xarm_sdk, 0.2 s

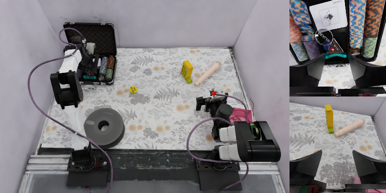R 320 -290 95, 98 11 -15, 13 -99 9, 91. L 528 365 72, 43 -5 -90, -15 -99 -2, 70. Camera -181 22 943, 51 1 -86, 0 -100 -2
right.set_servo_cartesian([320.4, -289.9, 94.9, 149.1, -79.9, 37.9])
right.set_gripper_position(847)
left.set_servo_cartesian([528.1, 364.8, 71.6, -178.9, -25.9, -8.9])
left.set_gripper_position(649)

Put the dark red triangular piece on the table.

right.set_servo_cartesian([320.5, -289.9, 95.1, 149.0, -79.9, 38.0])
left.set_servo_cartesian([527.4, 372.1, 72.5, -178.4, -25.4, -8.1])
left.set_gripper_position(657)
